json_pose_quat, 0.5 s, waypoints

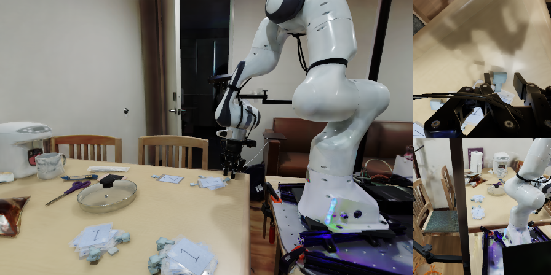R 296 -295 28, 12 17 -98, -80 60 1, 39. Camera 257 609 417, 16 -96 -23, -99 -16 1
{"arm": {"position": [0.296, -0.295, 0.028], "rotation": [0.095, -0.446, 0.888, 0.051], "gripper": 0.039}}

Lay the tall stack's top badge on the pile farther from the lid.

{"arm": {"position": [0.329, -0.218, 0.065], "rotation": [0.078, -0.376, 0.922, 0.043], "gripper": 0.088}}
